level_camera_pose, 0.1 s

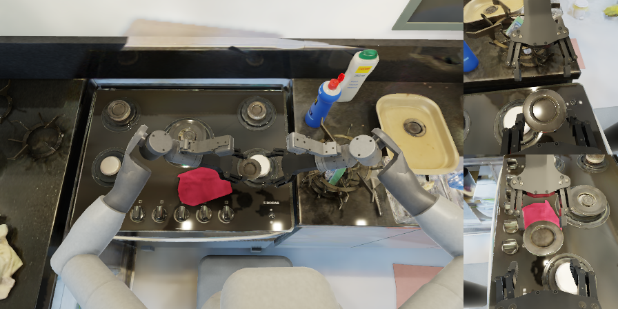R 108 816 283, -83 56 4, 4 -1 100, 72. L 32 820 287, 85 52 -3, -4 0 -100, 59. Camera 982, 0 93 37, 100 0 0
R527704321417556504504499600072 L508705322585552497496500400059

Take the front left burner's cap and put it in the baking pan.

R525705321417556504504500600072 L508705322585552497496500400018
